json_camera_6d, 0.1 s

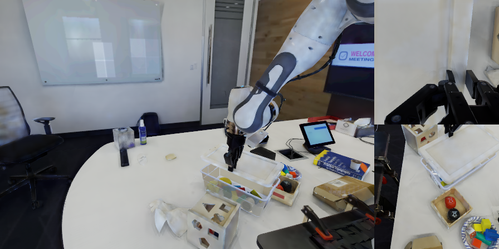R 194 183 846, -1 93 35, -64 27 -72, 23. Camera 662, 1 -94 -35
{"arm": {"position": [0.194, 0.183, 0.846], "rotation": [0.770, 0.235, -0.593, -0.637, 0.265, -0.723], "gripper": 0.023}}

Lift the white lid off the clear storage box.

{"arm": {"position": [0.196, 0.178, 0.839], "rotation": [0.771, 0.228, -0.595, -0.637, 0.253, -0.728], "gripper": 0.000}}
